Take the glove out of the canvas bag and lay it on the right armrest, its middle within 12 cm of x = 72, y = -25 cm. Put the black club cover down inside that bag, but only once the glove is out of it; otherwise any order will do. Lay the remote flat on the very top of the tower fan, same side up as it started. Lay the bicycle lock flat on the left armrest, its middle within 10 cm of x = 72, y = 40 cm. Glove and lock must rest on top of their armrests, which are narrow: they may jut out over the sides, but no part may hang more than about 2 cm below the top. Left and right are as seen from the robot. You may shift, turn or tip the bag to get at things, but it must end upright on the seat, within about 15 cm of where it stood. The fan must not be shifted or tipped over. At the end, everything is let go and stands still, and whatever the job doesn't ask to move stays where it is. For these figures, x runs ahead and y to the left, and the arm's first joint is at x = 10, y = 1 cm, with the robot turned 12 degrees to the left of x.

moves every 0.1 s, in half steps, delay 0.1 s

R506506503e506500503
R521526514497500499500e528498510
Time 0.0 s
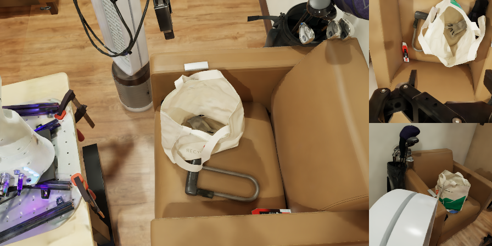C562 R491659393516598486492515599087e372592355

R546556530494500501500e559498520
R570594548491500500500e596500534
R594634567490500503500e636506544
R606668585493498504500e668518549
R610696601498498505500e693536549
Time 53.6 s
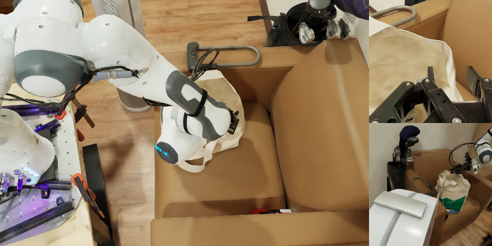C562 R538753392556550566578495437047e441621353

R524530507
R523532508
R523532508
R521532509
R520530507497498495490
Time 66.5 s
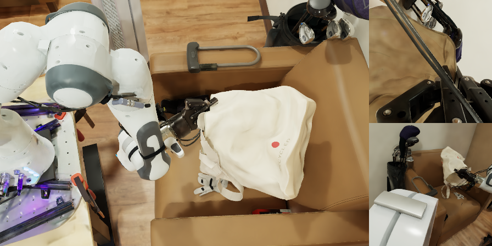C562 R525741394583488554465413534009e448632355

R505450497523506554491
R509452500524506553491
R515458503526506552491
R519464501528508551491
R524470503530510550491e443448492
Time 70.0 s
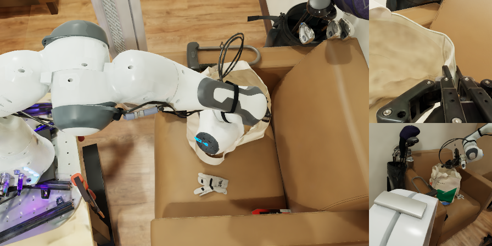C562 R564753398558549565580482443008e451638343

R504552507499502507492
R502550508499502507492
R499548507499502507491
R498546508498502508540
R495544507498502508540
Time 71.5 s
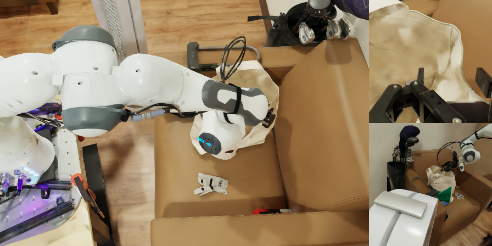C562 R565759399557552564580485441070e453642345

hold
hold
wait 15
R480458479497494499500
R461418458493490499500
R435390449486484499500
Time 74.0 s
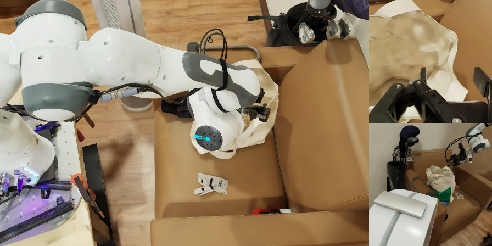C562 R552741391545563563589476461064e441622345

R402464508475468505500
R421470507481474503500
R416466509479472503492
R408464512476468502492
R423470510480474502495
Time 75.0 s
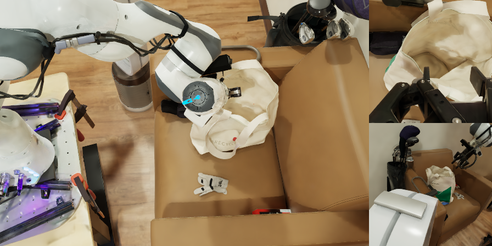C562 R527735396523582553596472500056e425606354

R406498520470464503494
R402502524467462502500
R401508527464460501500
R403512526463460500500
R406518524463462500500
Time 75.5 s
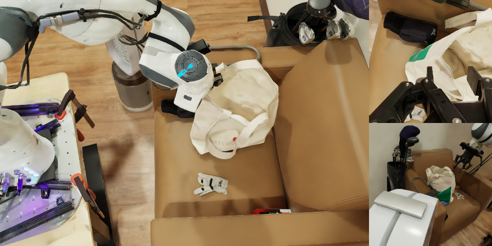C562 R509737401509592537592478532049e418602359

R409524525463462500500
R435516515474474498500
R442522516476474497500
R442528516474470498500
R439542518468464499495
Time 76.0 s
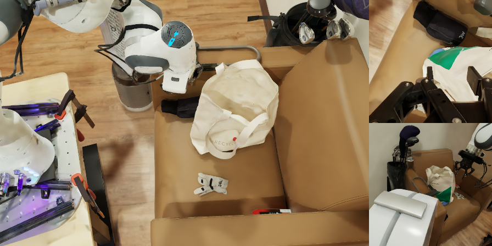C562 R495743406502598519583487555049e414601365

R438552525466462500495
R444564531479458495500
R453574530492456490500
R463584527505454488500
R469592522510450485500
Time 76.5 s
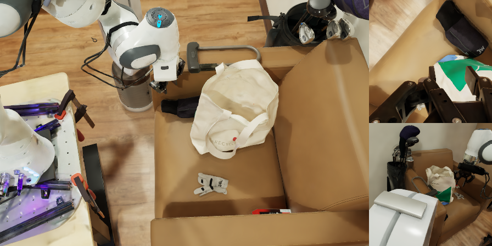C562 R484754412503600507566493575044e417603370

R480568513510462490500
R487572514510464490500
R493574517512462489500
R497562515511466492500
R495574516513464491500
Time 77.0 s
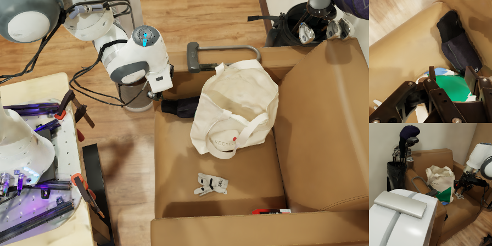C562 R480767416507599515545484588044e426610372

R497584520515462490500
R500574516513466491500
R499584519512464489500
R504588523514460488500
R509576525512466489500
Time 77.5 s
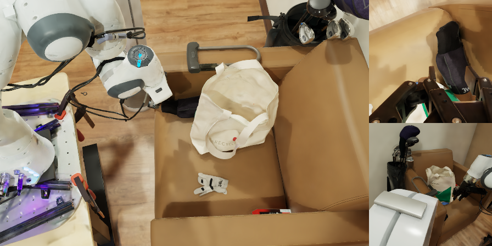C562 R476780418509597523524475594044e438621370

R510582526512464489500
R512582526514464488500
R512578526514466488500
R512560518511476492500
R516554516510480492500
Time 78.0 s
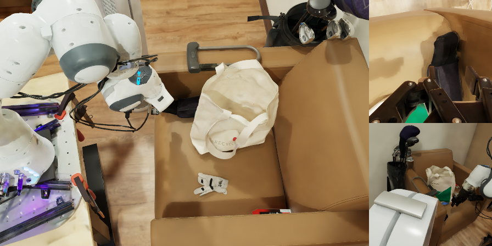C562 R475792422509595531505468595044e448634368

R516544516507480492500
R516540516507480492500
R515536515507482492500
R515534510508486493500
R514530508506488494500
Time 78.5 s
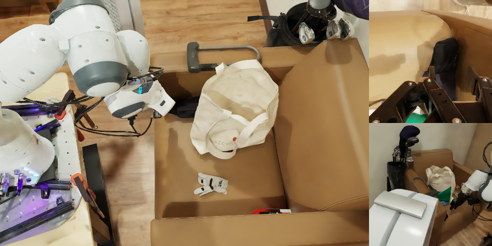C562 R474798424508593535495465594044e452643367

R514528508506488494500e517540489
R514526508505488493500
R515526506505490493500
R516522500502494495500
R516518500
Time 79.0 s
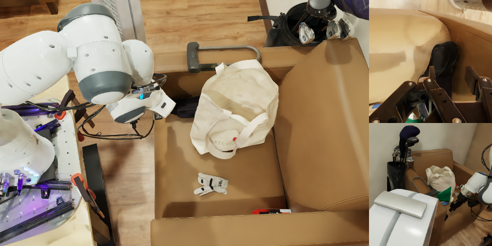C562 R474802425508592538488463592044e454647365

R518512499
R518508499
R517508498
R515508499
R512508498
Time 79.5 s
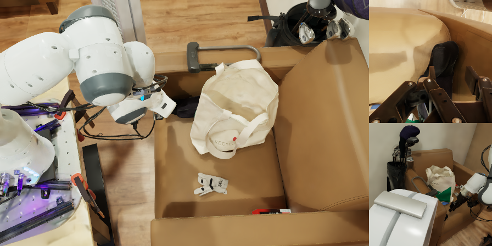C562 R475802425508592538488463592044e454648365

R508508498
R504504500
hold
hold
hold
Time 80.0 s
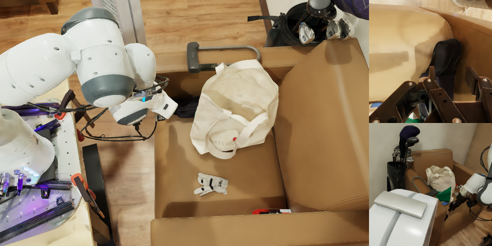C562 R476803425509592538487463592044e455651366

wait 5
R501524513504510503500
R503550530508518502500
R502568542509526504500
R503580546509522504500
R505580547506518503500
R510570543504514503500
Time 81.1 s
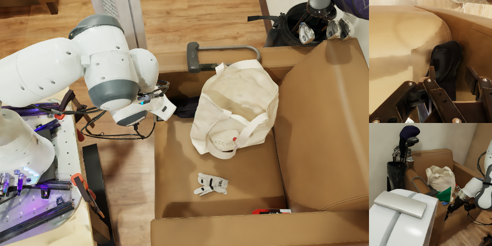C562 R475812430511591541493460591044e456659368

R515558535504512503500
R515546528503510501500e503554510
R515538524501510502500
R511532519501508502500
R508526518
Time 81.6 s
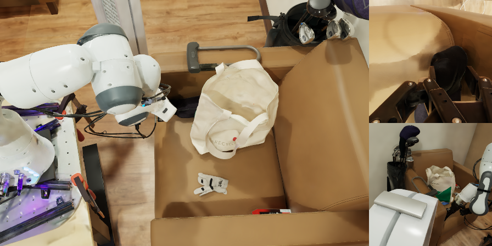C562 R477820434512590541496459591044e457668371

R505524518
R506522515
R506522515
R505522513
R502518512499504503493
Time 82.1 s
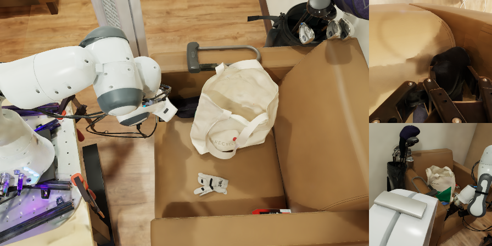C562 R478823436512590542496459591044e457672372

R500514509500504504493
R499510507
R501506506
R501506506
R500504504
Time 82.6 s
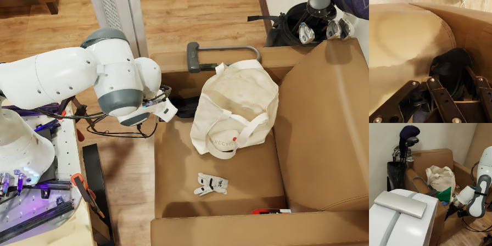C562 R478824436513590542497459591037e457673373

R498504505
R498504501
hold
hold
R501500497500500500463
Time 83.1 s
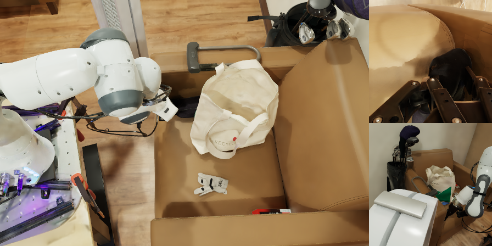C562 R478825437512590541499459591037e457674373

R499500498500500500463
R500500500500500500466
R498498501500500500476
R500500500500500500484
R499500498500500500485
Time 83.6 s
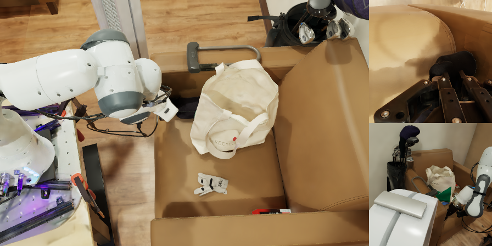C562 R478825437512590541499458591014e457674372

R499500498500500500486
R499500498500500500486
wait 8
R478478494499500507490
R458458489500500516490
R432428480499498528490
R409402472498498538490
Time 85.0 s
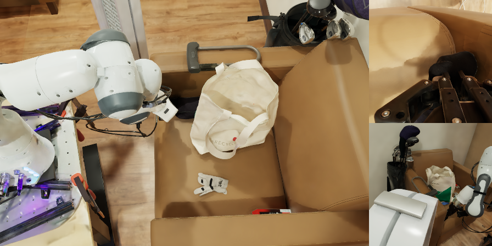C562 R475823436508591542501458591013e457670369

R401372465495498546490
R398346460495496549489
R427374467494496535490
R445364455486492524490
R454358450477486517490
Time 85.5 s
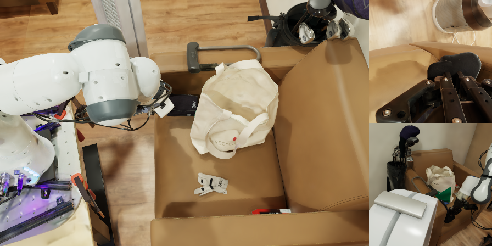C562 R463804432485590541509460591010e455650357

R456340449471482514490
R462322448467482511490
R474362453473488505490
R476362445473488505490
R472360440473488508490e379356512
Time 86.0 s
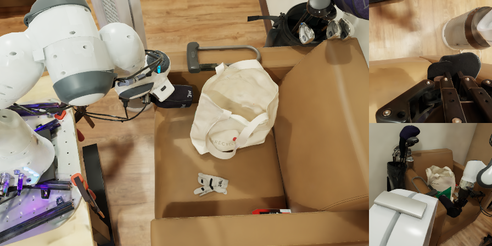C562 R458780427474593527500472596010e443625355

R476344440469486510490e362358514
R486330441468482508490
R499320444471482505490
R509320445474482503490
R525324450479486500490
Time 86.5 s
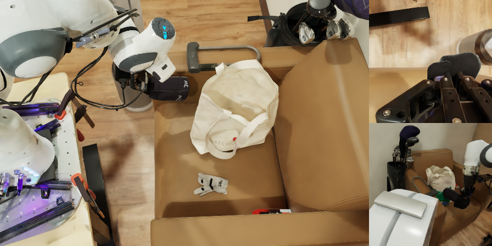C562 R455753420464593510492487599010e424606356

R538328457483488498490
R553334464486488496490
R563338470489488497490
R585352476490490499490
R602364483493490499490
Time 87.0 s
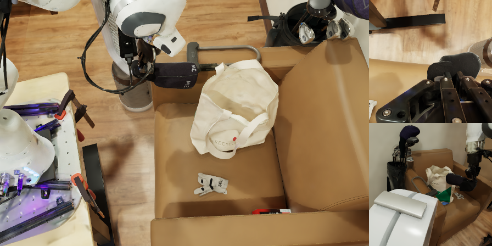C562 R464727414464593499484495599010e407597359

R609400486494492501490
R613432486495494503490
R611458490496496505490
R587480496498498505490e584536486
R588492502498500505490e588544490
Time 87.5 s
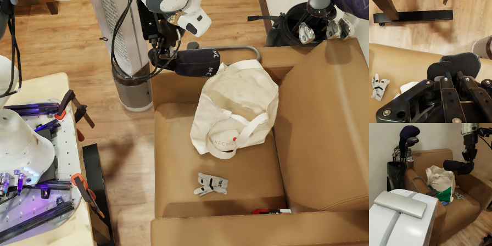C562 R481710411465593495479498598010e411598357

R591498505496500505490
R602498503495498503490
R590498506
R594500505495500503490
R599502505495500503490
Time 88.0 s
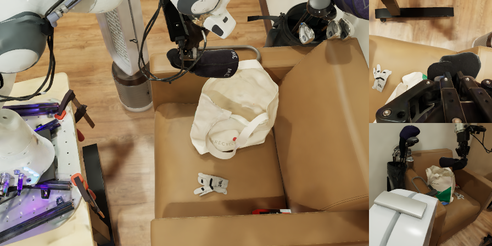C562 R496710410462592495477496597010e425607355

R608502505493500504490
R592502506495502503490
R595512507495500503490
R597518506495500503490
R606522506494498501490
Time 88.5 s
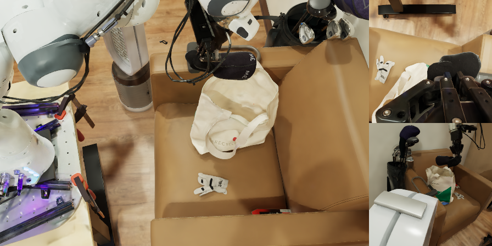C562 R511712409460591493476497597010e438618356

R591520507
R579540507495500503490
R570558507
R568570504495498503490
R553582505
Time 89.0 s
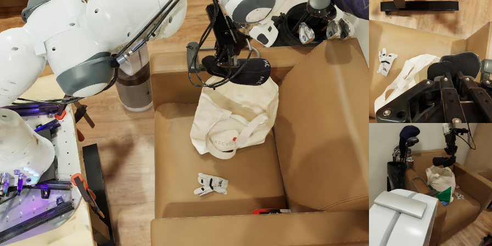C562 R523720408458590492476497597010e448632360

R540590506
R528590505496500500490
R525590504e519560535
R526592506496498497490e517558536
R524592510
